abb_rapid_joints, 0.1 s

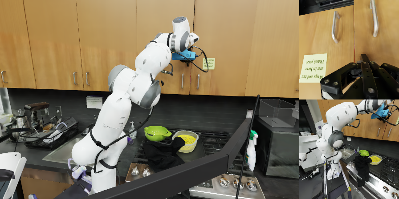R joints 74 -32 -67 -81 -28 119 -5, 634 -196 851, 74 5 -67, -6 100 1, 0. Camera -487 -521 861, 85 48 -22, 49 -87 0
MoveAbsJ [74.1,-32.2,-66.6,-81.3,-28.0,118.9,-4.7], vmax, fine, tool0;
g_MoveTo 0.0;

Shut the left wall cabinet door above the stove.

MoveAbsJ [79.9,-29.8,-72.0,-78.4,-26.3,119.9,-5.7], vmax, fine, tool0;
g_MoveTo 0.2;
